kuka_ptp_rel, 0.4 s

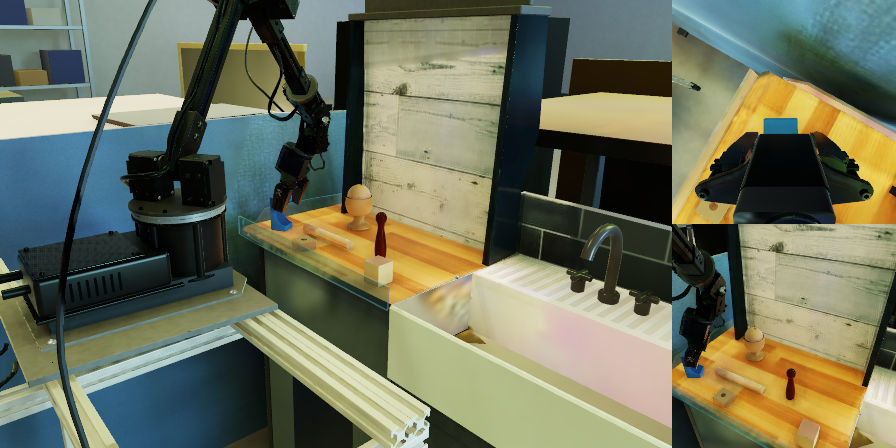R joints 33 39 1 31 52 -108, 293 263 53, -19 33 -93, 86 51 1, 49. Camera -203 -542 324, 57 76 -32, 80 -60 0

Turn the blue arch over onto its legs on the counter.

PTP_REL {A1 6.56, A2 0.05, A3 -2.52, A4 -19.67, A5 -0.29, A6 19.35}
GRIP(50.2)
